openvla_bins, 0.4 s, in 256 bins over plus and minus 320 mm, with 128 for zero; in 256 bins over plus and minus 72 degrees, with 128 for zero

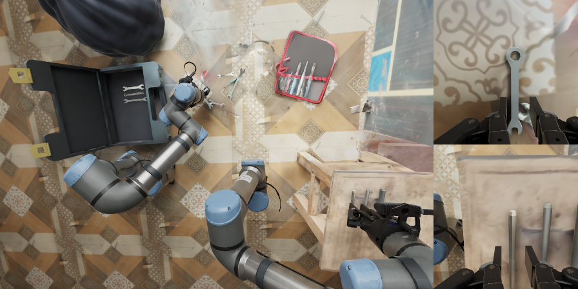R 431 195 625, 12 -19 97, 99 1 -12, 26. L -76 -250 1108, 17 -15 98, 74 -63 -22, 26. Camera 1175, -12 20 -97

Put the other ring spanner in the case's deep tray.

128 128 128 128 128 128 75 129 127 136 128 127 128 74
